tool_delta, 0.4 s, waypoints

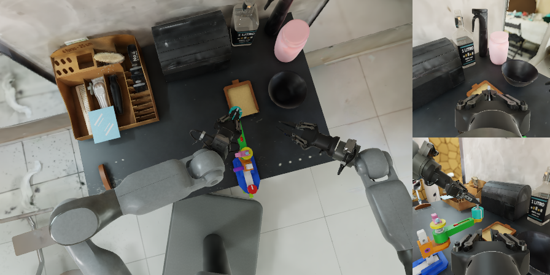R 263 998 162, -84 34 43, 46 -1 89, 21. L 112 988 213, 36 58 73, 89 0 -45, 6. Camera 1150, 1 99 12, 100 -1 0

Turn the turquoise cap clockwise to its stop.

R500500500500500500500 L497499498485503510494
